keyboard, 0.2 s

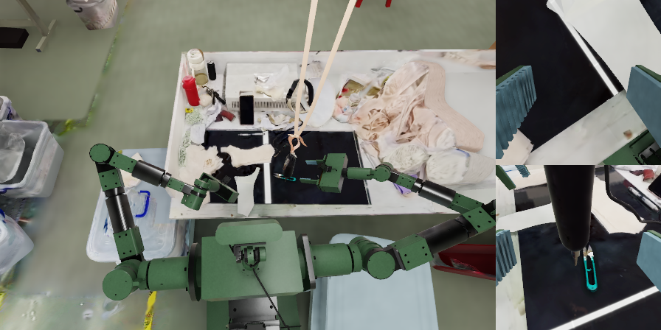R 235 993 511, -81 50 31, 35 0 94, 84. L -96 1084 469, 23 92 32, 82 -1 -57, 64. Camera 1159, -1 88 48, 100 1 0

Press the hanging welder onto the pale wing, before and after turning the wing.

R> d4 r1 s1 z2
